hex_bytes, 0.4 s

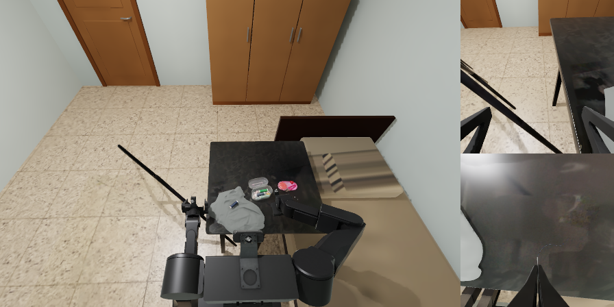R 288 1121 469, 0 100 0, 99 0 16, 1. L -186 1098 536, -4 38 93, 100 2 3, 99. Camera 1167, 1 78 63, 100 -1 0

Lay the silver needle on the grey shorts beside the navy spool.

88C5CF7538028016DAFFF800800800800800800007
